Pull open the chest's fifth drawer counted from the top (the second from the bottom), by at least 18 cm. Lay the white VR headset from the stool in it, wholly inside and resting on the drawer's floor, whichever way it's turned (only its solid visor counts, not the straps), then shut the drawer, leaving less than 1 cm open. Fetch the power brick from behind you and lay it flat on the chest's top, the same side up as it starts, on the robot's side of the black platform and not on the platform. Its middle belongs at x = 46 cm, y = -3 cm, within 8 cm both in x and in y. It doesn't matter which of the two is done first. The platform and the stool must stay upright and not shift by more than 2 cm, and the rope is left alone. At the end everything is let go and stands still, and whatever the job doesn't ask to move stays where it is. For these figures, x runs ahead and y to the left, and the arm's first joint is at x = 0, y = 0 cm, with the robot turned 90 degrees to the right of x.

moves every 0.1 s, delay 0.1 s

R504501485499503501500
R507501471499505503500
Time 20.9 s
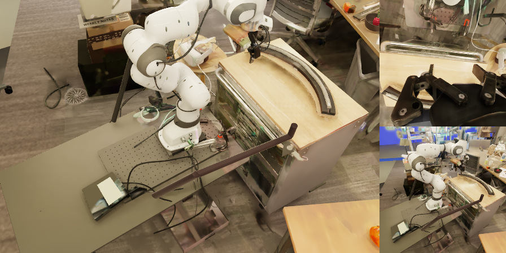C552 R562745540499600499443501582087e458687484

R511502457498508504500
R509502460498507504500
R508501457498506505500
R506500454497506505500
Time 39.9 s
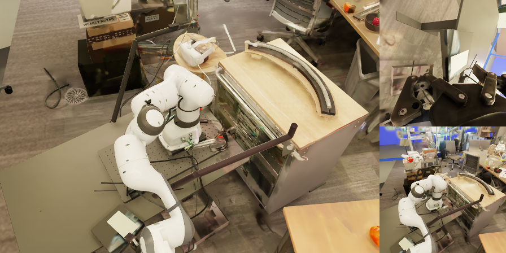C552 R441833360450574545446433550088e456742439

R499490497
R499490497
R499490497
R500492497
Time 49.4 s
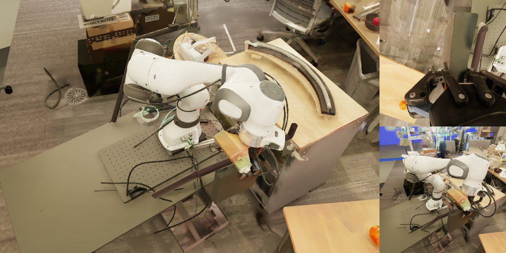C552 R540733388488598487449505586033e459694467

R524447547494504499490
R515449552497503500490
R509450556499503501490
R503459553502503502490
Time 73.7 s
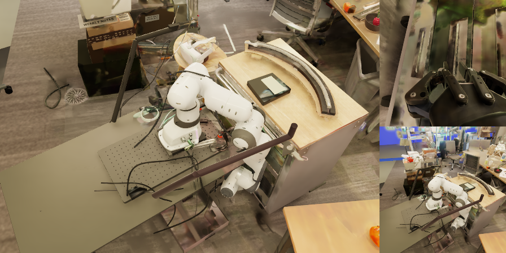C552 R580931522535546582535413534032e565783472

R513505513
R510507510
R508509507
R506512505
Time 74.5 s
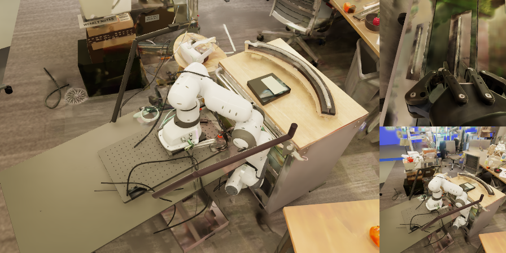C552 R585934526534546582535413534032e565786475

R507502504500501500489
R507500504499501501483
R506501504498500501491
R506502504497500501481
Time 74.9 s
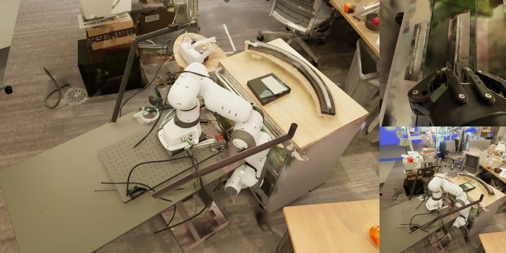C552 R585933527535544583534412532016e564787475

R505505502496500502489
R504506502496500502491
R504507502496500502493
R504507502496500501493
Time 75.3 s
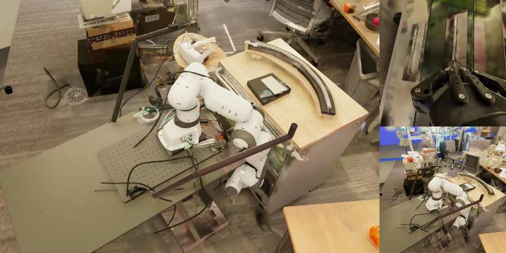C552 R586932527535543583535412531008e565786475

R504507502496500501493
R504507502496500501493
R504507502496500501493
R504507502496500501493
R504507502496500501493
R504507502496500501493
R504507502496500501493
R504507502496500501493
R504507502496500501493
R504507502496500501493
R504507502496500501493
R504507502496500501493
R504507502496500501493
R504507502496500501493
R504507502496500501493
R504507502496500501493
R504507502496500501493
R504507502496500501493
R497506498496500501493
R490505494496500501493
R483503490496500501493
R476502486496500501493
R463502478496500501493
R451502471496500501493
R448502470496499501493
R443502467496498500493
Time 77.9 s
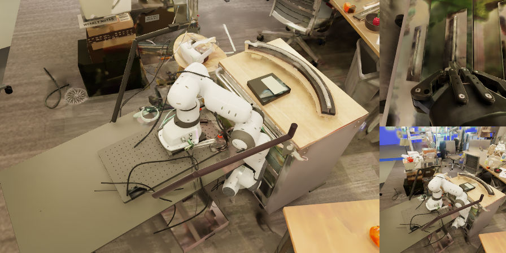C552 R581932525535543583536412530007e564786473

R441502466496498500493
R445502468496498499493
R445502468496498499493
R446502468496498499493
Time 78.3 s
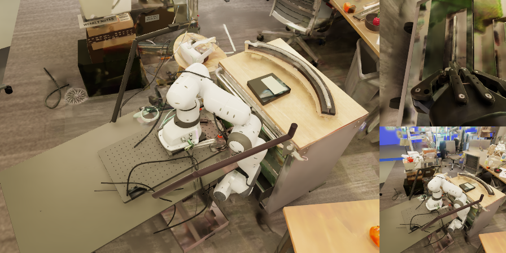C552 R568932518535544583537412531007e561786468

R450502471496498499493e485502479
R449502470496498499493e482503477
R449502470496498498493
R451502471496498498493
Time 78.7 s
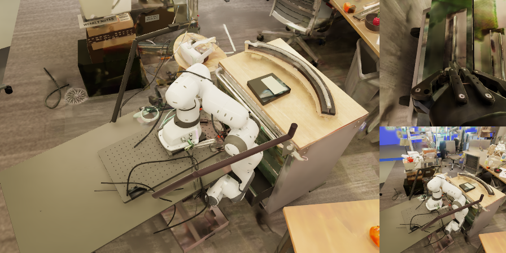C552 R557932511535544583538413531007e557787463

R461503477496498498493
R465503479496498498493
R470503482497498498493e487501486
R474503484497498498493e486500485
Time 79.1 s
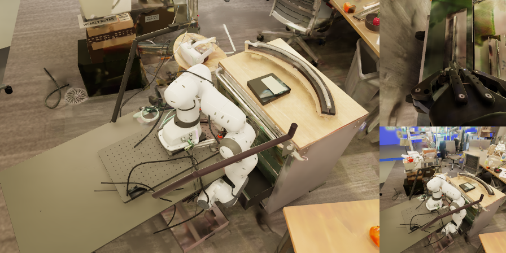C552 R547932506535544583538413531007e552788458

R475503485497498498493
R477503486497498498493
R479503487497498498493
R481503488496498498493e489499489
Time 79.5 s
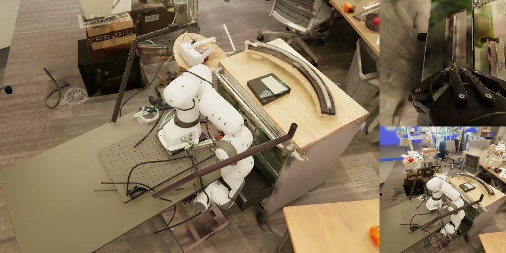C552 R542932504535544583538413531007e548788455

R481503489496498498493e488499488
R481503489496498498493
R483503489496498498493
R486503491496498498493
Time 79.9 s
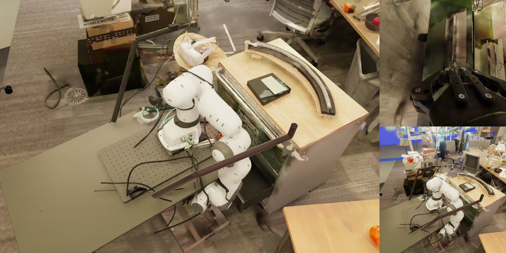C552 R540932502535544583538413531007e546788452

R489503493496498498493
R490503494496497498493
R491503494496497498493
R491503494496498498493e496498496
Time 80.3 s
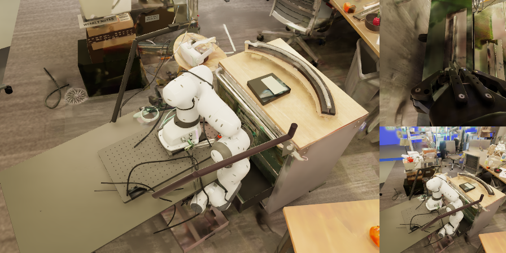C552 R539932502535544583537412531007e545788451

R491503494497498499493e497498496
R491503494497498499493
R493503495497498499493
R494503496497498500493
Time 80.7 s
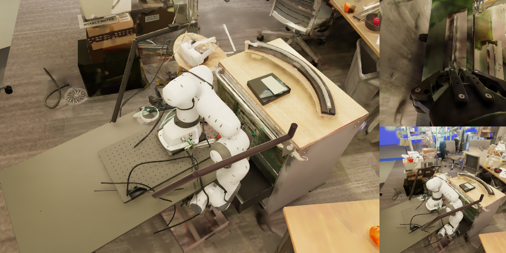C552 R538932501535544582536412532007e544788451

R495503496497498500493
R496503497
R496503497
R496503497
R496503497
R496503497
R496503497
R496503497
R496503497
R496503497
R493503496498499500514
R491503494498499500511
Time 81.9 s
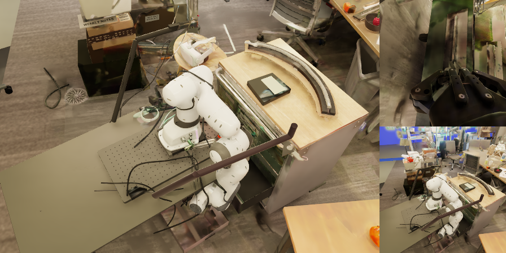C552 R538932501535544582536412532008e544788450

R489499485498499501512
R489493479
R489490472e486489483
R491486467e483487480
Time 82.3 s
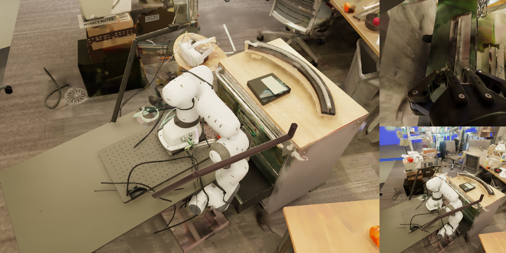C552 R534934498532547582535414536020e543788450

R501495465496503501500
R508505462490503503500
R511510469489502504500
R517517475486501506500e509488500
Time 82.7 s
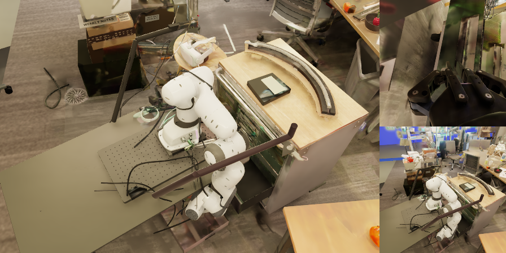C552 R529936486531555578536418544020e539786446

R523523479482501507500e513491505
R527526481479501508500
R528524481478500508500
R526518479478499508500
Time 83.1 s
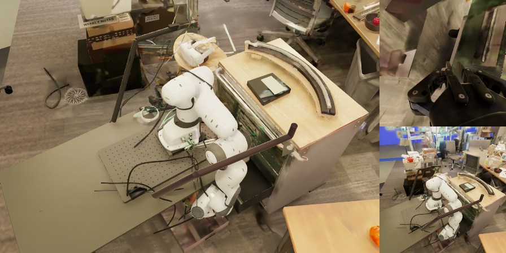C552 R532945477524572565541432560020e541784447

R524513477477498508500
R524507473477497508500
R524503469477497508500
R524497465477496507500
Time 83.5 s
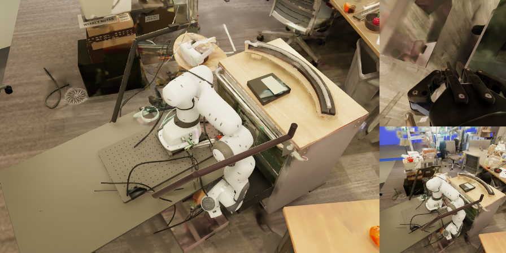C552 R536951467513588545544454577020e548783451

R525494461477496507500
R521493474485498504500
R520490474486497503500
R518489471486497503500
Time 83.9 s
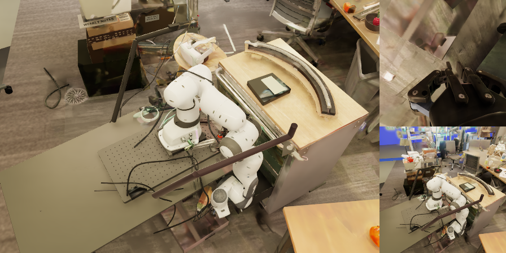C552 R539951455502597524541477588020e554781456

R517489473487497503500
R519486470487496502500
R519483468486495502500
R518482467486494502500
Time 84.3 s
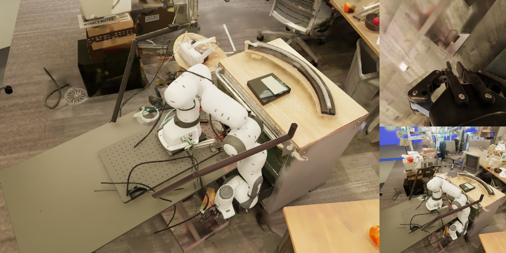C552 R541948444496599510537492593020e557780459

R518474459484492501500
R518467451482489500500
R518457446481487498500
R520449445481485495500
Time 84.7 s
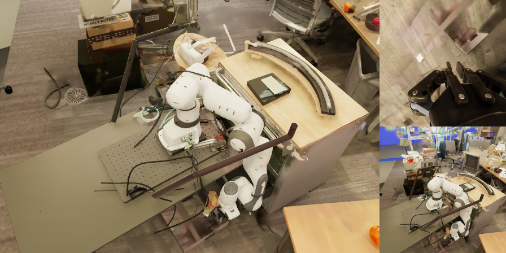C552 R541941430491599491527511596020e563778466

R527441457485484492500
R531433469488484489500
R544431492494483488500e530449558
R554431510499483488500e526442557
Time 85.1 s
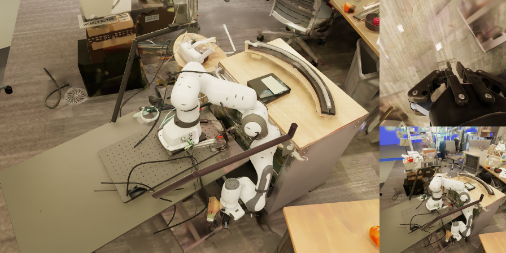C552 R546926413496596473510527596020e571772479

R545448519502488490500
R548454532507487490500
R550458538511484491500
R555456541515481491500e505444523
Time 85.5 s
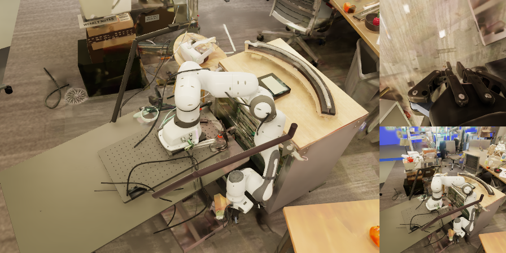C552 R558913414506596472496528596020e577761491

R561453543518479492500e502441520
R564450547521481495500
R547461542517489496500
R548461545518491499500
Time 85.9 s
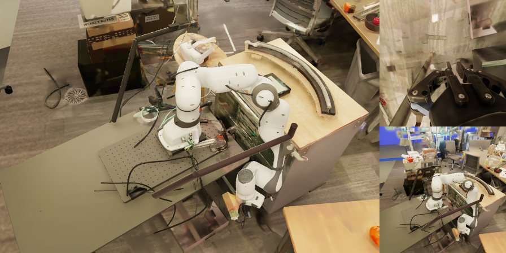C552 R573902421512598488473515595020e578749495

R548458547521493502500
R554453550524493506500
R544460542519497504500
R546456541518498506500
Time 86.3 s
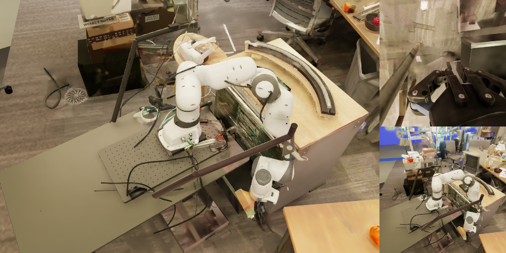C552 R586892429508600505461498592020e577739497

R546454542520498509500
R555452541519497514500
R564450538516496517500
R567448534509494517500
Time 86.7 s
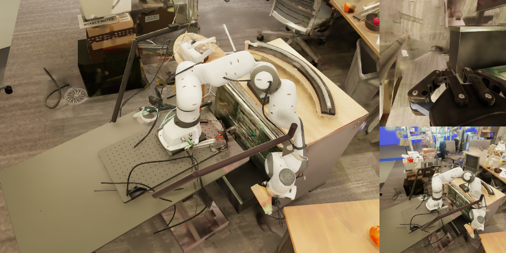C552 R599880436497598520456481588020e576732500

R565449532504493517500
R555443526500493514500e498491514
R547438520499493512500e496487510
R537431516499495510500
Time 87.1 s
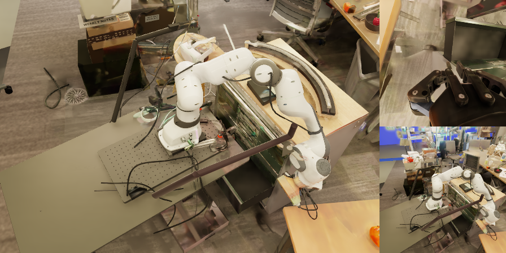C552 R618865440481596519449474582020e576730505

R531424514499496509500
R526419517499496508500
R523417522499496507500
R518417530499496507500e484464510
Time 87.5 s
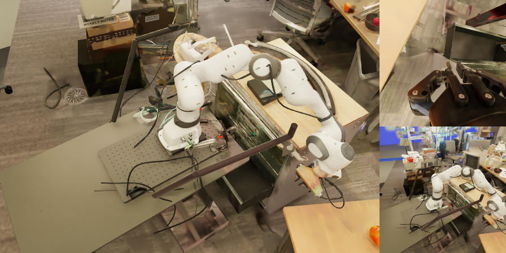C552 R629845438473596511443475578020e574725507

R513417536499496508500e482462511
R507419546499496509500
R501441541501499507500
R498444546500499507500
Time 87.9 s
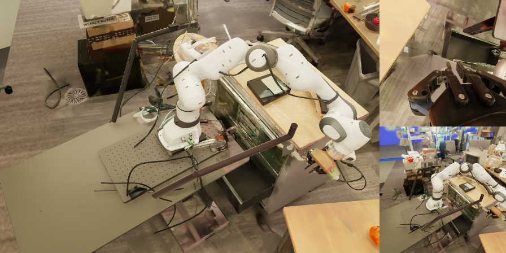C552 R635822443468595504437475574020e570716510

R491451557499498510500
R486450569498496512500
R487462561499498510500
R487470555500500508500
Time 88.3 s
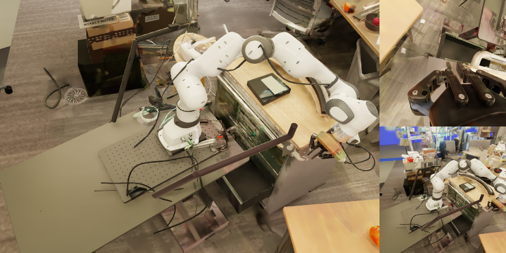C552 R635809454462592498434474570020e567711516

R484479543501502507500
R481484536502503507500
R481485533502503506500
R482486532502503505500e488484504
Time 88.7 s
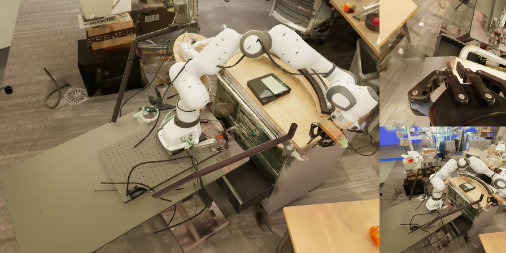C552 R635805463458591495432473568020e565708521

R483486531502503505500e488484503
R483486531503503505500
R484487532504504505500
R484488532503504504500
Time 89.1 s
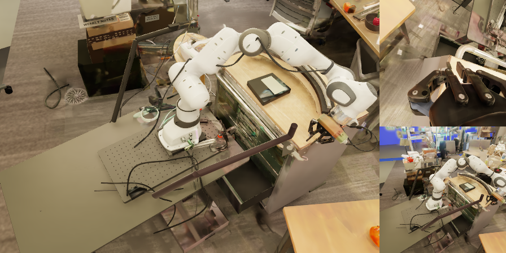C552 R635803466456590493432472567020e563707523

R484489531503504504500
R485490530503504504500
R485491527503504504500
R485492524503504504500
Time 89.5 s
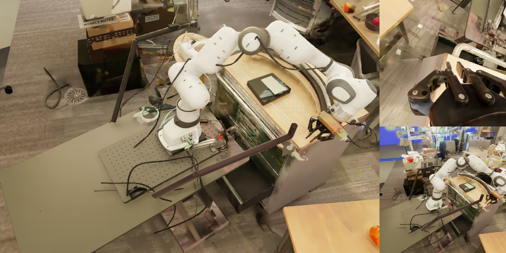C552 R634802468456589492431472567020e563706523

R485492522503505504500
R485492522503505504500
R486492522503505504500
R489493519503504502500
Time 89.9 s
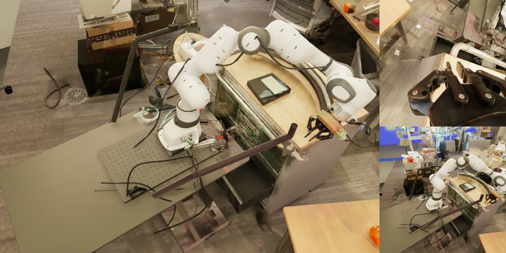C552 R633801470454589493433470568020e562706524

R493495513502502501500
R495497507
R497499502
hold
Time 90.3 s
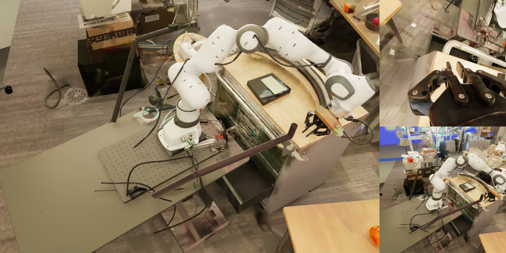C552 R631799475453588496435468569020e560703524

R501502498
R502502498
R503502498
R503502498
R503502498
R503502497
R503502497
R503502497
R499497511499498502500
R496493525499496504500
R493488539498494505500
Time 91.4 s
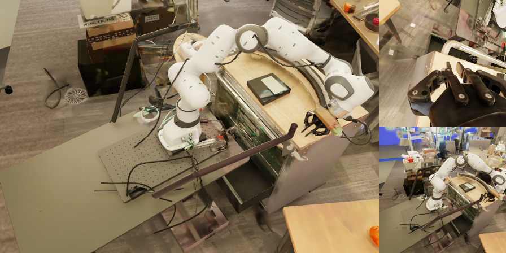C552 R630799476452588497435467568020e560703524

R493487537498495505500
R490484540498496505500
R487482540499496506500
R485480543499496506500
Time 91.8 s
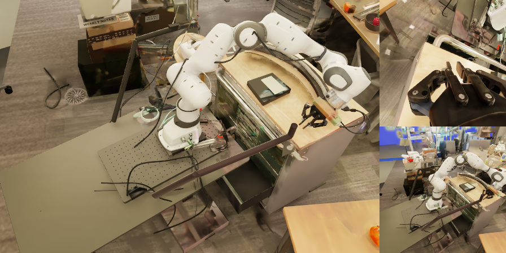C552 R629798487448585491432466565020e558703529

R487482535500497505500
R487483538499496504500e487488504
R486484540499496504500e487488504
R485484545499496505500
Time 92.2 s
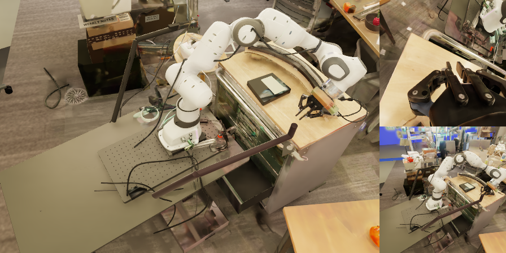C552 R626795497445582487430464562020e555701533

R486485537500497504500
R485486538499496504500
R485487539499496504500
R483488544499495505500
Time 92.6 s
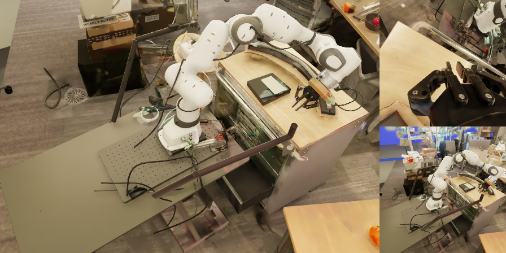C552 R624793509443580483429462559020e553700536

R486489536499496504500
R485489537498495504510
R484489538498495503510
R482488543498495504507
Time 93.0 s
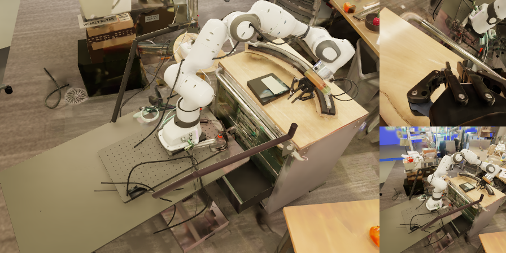C552 R621792521441578478427460555027e550700539

R485489536499496503500
R484489536499495503508e491494504
R483489537498495503508
R481488541498495503505
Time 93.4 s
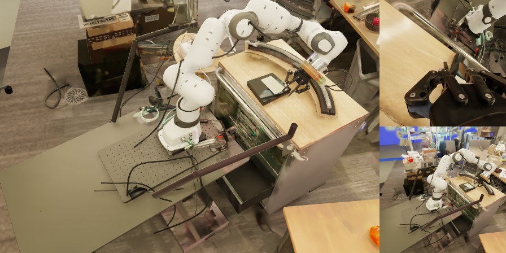C552 R617791532441576473424459551035e548699543

R483488534499496503500
R482488535498495502507
R481489536498495503507
R478489540498494503505
